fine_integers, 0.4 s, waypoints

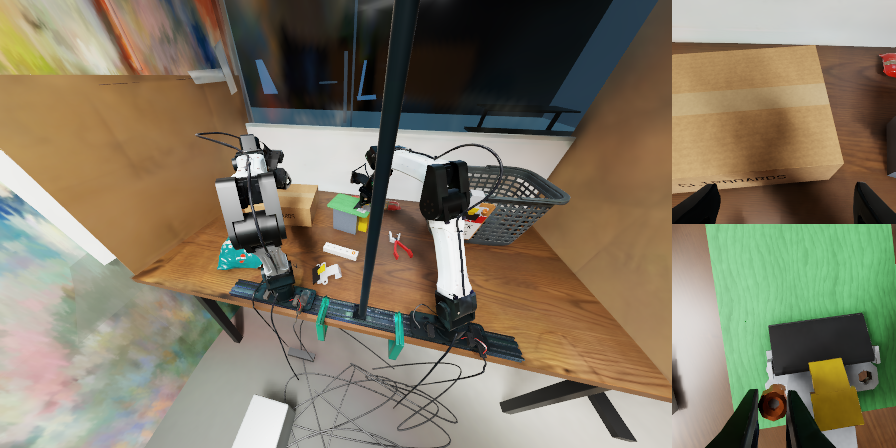R 404 49 180, 21 36 -91, 92 -40 5, 15. L 329 374 278, 81 1 -58, 1 -100 0, 69. Camera -296 9 621, 76 17 -63, 22 -98 0
40449,4902,17968,-24167,-15993,-5622,1531,32893,37372,27788,-27852,-187,-14326,6912

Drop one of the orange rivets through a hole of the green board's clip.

40067,4459,17036,-24109,-16022,-5214,1044,32831,37308,27735,-27897,-186,-14355,6980
